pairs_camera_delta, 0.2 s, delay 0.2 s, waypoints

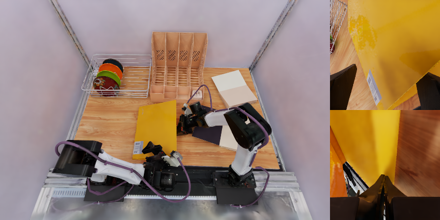R 56 131 899, -75 31 58, 66 41 63, 0. L -45 193 788, 21 -57 80, 53 75 40, 83. Camera 855, -1 -51 -86

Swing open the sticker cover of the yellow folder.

R: position x=+2 y=+8 z=+4 rotation rx=-1.1 ry=+1.5 rz=-1.1 | L: position x=+0 y=-6 z=-8 rotation rx=+0.1 ry=-0.1 rz=-0.2 grip=+1
